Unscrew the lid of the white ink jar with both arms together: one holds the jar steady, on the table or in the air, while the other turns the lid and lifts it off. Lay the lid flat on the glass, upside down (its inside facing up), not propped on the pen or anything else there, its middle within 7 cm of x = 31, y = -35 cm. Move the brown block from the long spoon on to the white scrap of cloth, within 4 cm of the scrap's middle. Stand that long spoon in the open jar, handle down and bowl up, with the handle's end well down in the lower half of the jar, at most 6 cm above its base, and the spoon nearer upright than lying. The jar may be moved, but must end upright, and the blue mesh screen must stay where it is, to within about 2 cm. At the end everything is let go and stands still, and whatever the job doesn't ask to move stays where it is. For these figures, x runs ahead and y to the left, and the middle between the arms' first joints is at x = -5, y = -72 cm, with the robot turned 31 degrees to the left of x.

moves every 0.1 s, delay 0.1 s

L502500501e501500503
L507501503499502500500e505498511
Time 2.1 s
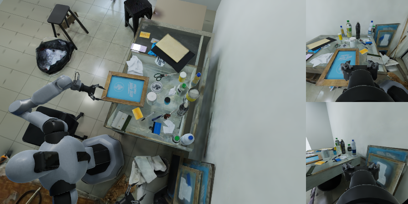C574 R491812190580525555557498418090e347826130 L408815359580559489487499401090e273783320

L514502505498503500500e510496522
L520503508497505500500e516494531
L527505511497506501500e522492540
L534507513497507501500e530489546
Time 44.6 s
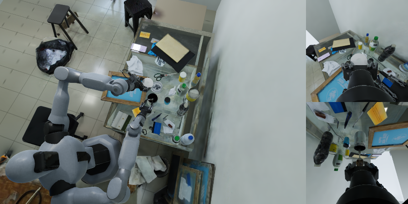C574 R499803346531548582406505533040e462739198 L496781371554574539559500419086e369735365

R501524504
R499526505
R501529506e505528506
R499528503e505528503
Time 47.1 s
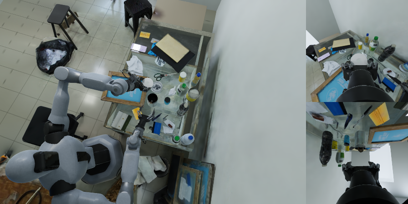C574 R496803333532523592405503532089e466760177 L496781371554574539559500419086e369735365

R492481476516498496500
R492481476516498496500
R493481475516498496500
R493480475516498497500
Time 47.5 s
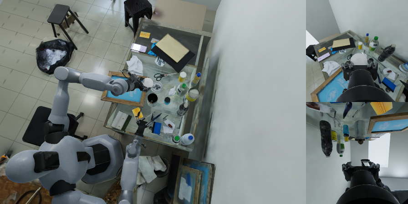C574 R494793323530497595405502530089e465766166 L496781371554574539559500419086e369735365

R496490486509499499500
R498498496e498508495
R499497501e499505498
R500500500
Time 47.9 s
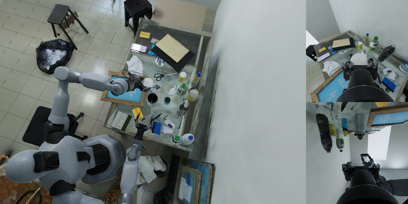C574 R493789319529486595404501529089e463770161 L496781371554574539559500419086e369735365

hold
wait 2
L506502472499507500490e503497498
L513508408497522500490e508491494
L508515358496533500490e513485491
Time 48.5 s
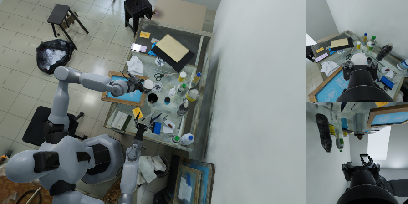C574 R492789319529486595404501529089e463771161 L498782362557575534552499415086e369734364

L496516378497529501490e510487492
L492509445499513502490e504494496
L497502491
hold
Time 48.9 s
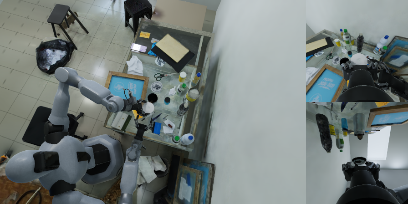C574 R493789319529486595404501529089e463771161 L499787325563576512524496403086e373730362

hold
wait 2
R501499503502500498500
R502499505504500497500
R502499507506500497500
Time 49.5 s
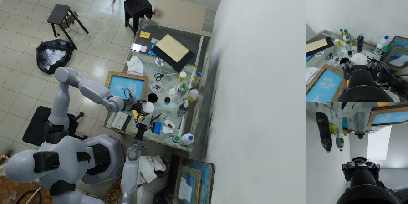C574 R493789319528484594404502529089e463773161 L499786325563576513525496403086e373730362

R503499508506500497500e498531507
R504500508506500497500e496536506
R504500505505500499500
R502498506
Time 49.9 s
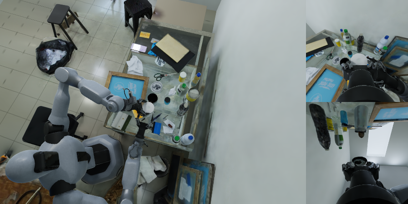C574 R494789322527474593404504529089e463783165 L499786325563576513525496403086e373730362

R502496507502500499500e497518505
R501496508e495522505
R502499505
R501496506
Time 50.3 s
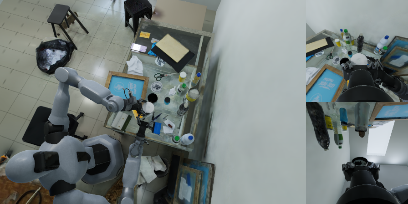C574 R495788324527473592405505529089e462789167 L499786325563576513525496403086e373730362

R500497508e497512506
R500497508e497515506
R501498505
R501497506
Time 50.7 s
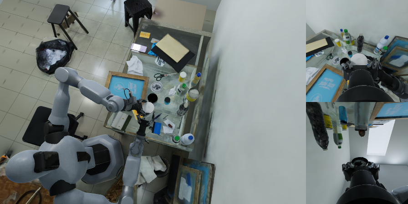C574 R496787327527473592404505529089e461792168 L499786325563576513525496403086e373730362

R501497507
R501497508e498510507
R501496506e497512505
R500498503501500500460
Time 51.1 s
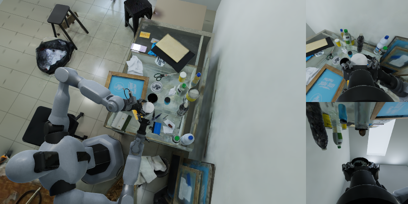C574 R497786329527473592404505529089e461794170 L499786325563576513525496403086e373730362

R499499501501500500460
R500499501501500500460
R500499501501500500460
R500499501500500500460
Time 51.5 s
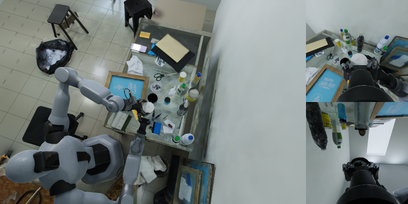C574 R496786329527472592404505529086e460796170 L499786325563576513525496403086e373730362

hold
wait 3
L499500499500500500514
L499500499500500500505
L499497499
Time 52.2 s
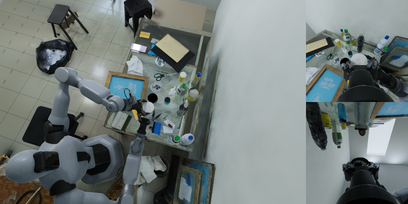C574 R496786330527472592404505529086e460795171 L499786326564576513525496403089e373730362

L498494499
L495481499500501499500
L493469501
L490461509503502490500e472497505
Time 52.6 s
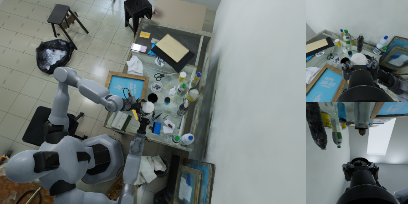C574 R497786329527472592404505529086e460795171 L497782325563577512524495403090e370729362

L489461517506503484500e460508512
L484466519507503484500
L485466517507504484500
L491479509503503490500
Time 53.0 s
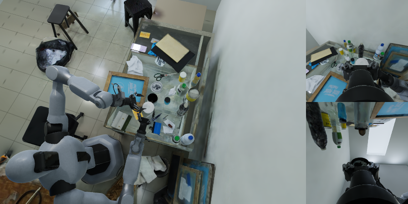C574 R496786330527472592404505529086e460795171 L492767331578561514519499402090e358732366

L496494502
hold
L500498503
L500498503
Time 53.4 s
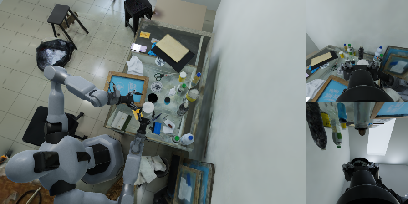C574 R496786330527472592404505529086e460796171 L490764332582556514517499401090e352736368

L500499502
hold
R500500500506493521490
R500500500512487541490
R500498499515486547490
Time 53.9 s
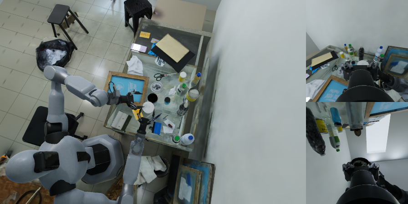C574 R496786330526473593404482522086e459798171 L490764332582556514517499401090e352737368

R498496500515485547490
R497495501515484547490
R499494500515485547490
R499495500515485547490
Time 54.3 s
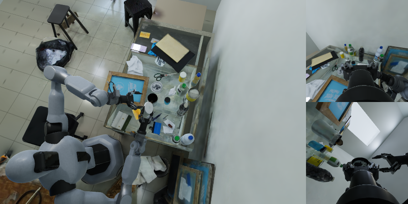C574 R496785329525472593447416490086e453810171 L490764332582556514517499401090e352737368

R498496500515485547490
R499496500515485547490
R499496500515485547490e489516508
R500497500515485547490e490514508
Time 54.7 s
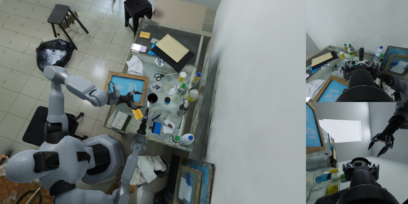C574 R496783328525471592510406468086e447819174 L490764332582556514517499401090e352737368

R500497501514485547490
R500498501514485547490
R500496500515485547490
R502498499515485547490
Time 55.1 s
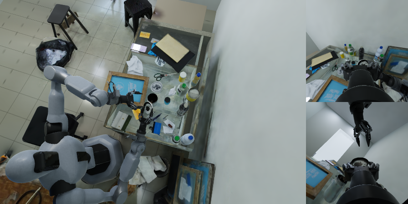C574 R498782328525470592581454463086e442825178 L490764332582556514517499401090e352737368

R501498499514485547490e490510508
R502498499508492527490e498502502
R500497500502499505490
R500497500
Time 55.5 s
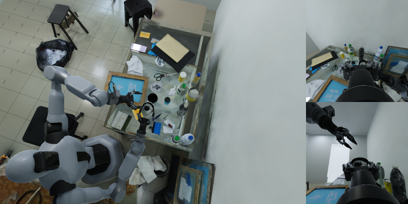C574 R499783327526469591596495471086e438829180 L490764332582556514517499401090e352737368

R498497501
R498497501
R498497500
R498497500
R499498500
hold
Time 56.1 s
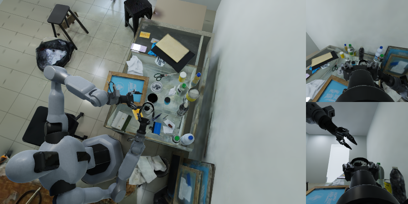C574 R499782327527469591595495471086e438829179 L490764332582556514517499401090e352737368

hold
R498521495495499501490e497502491
R492574481484498504490e487508469
R481635459471497508490e473512444
R483598469479497507490e479508460
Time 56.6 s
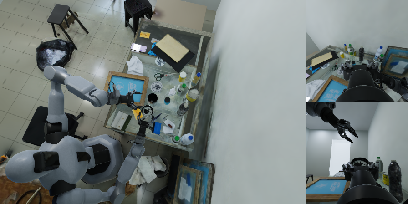C574 R497802322525485596596494474086e435830172 L490764332582556514517499401090e352737368

R472596461479496508490e477504459
R459608447474495509490e473500451
R466603447477497509490e474499456
R480538479492498504490e489499483
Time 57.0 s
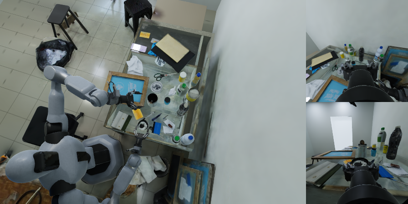C574 R484851302519525595598498481086e426832154 L490764332582556514517499401090e352737368

R494504497
hold
R500502499
R500502499
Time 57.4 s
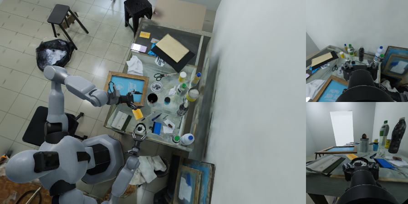C574 R482852301518526595598499482086e424832150 L490764332582556514517499401090e352737368

R500502499
R500502499
hold
R500504500
R500507500
R500505500
R500505500
R500505501
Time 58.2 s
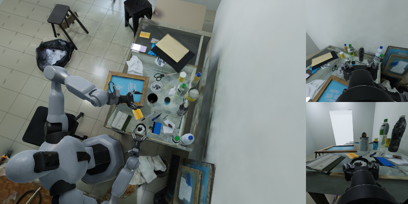C574 R483854301518526595598499481086e423832150 L490764332582556514517499401090e352737368

R500508501
R499508502
R499505501
R499505501
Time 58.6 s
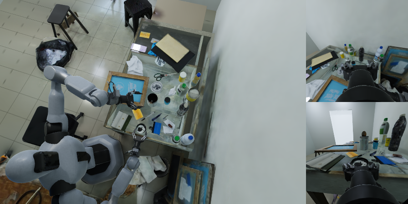C574 R483856301518526595598499481086e423832151 L490764332582556514517499401090e352737368

R499508500
R499508500
R500500500500500500490
hold
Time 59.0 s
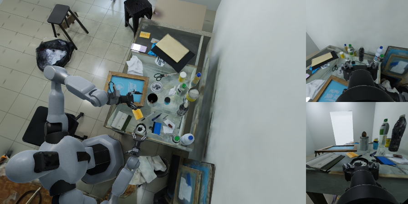C574 R483856301518524595598498481086e423833151 L490764332582556514517499401090e352737368

hold
hold
R500500500500500500514
R500500500500500500505
R500497500
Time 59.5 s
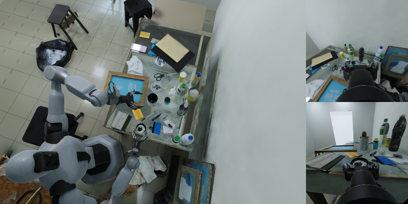C574 R482856301518525595598499481088e423833151 L490764332582556514517499401090e352737368

R500493500
R500484497
R500478493
R500467487
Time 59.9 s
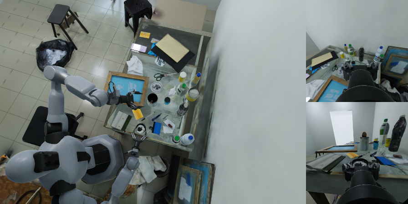C574 R482852300518525595598499482089e423831148 L490764332582556514517499401090e352737368

R498460482
R497455479
R495454478
R497471487
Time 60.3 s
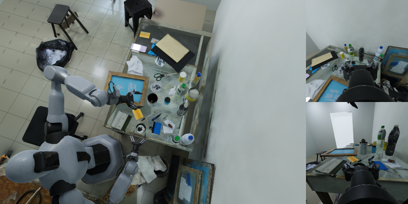C574 R481837291518526595598499481089e423827142 L490764332582556514517499401090e352737368

R499488497
R499498501
hold
hold
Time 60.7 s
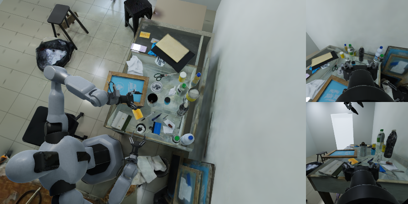C574 R481834290518525595598498481089e423826139 L490764332582556514517499401090e352737368

hold
hold
hold
hold
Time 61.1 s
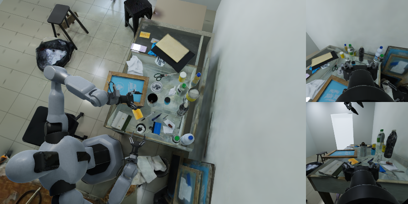C574 R480834290518525595598499481089e423826139 L490764332582556514517499401090e352737368

hold
hold
hold
hold
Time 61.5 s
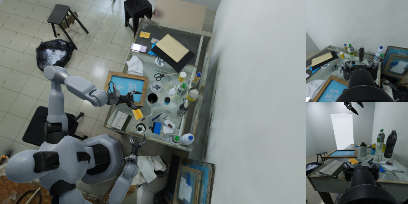C574 R480834290518525595598498481089e423826139 L490764332582556514517499401090e352737368

hold
hold
hold
hold
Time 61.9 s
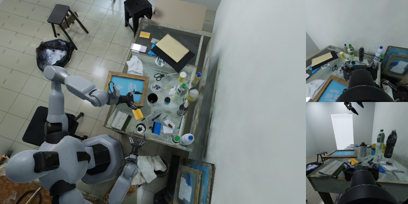C574 R480834290518525595598498481089e423826139 L490764332582556514517499401090e352737368

done
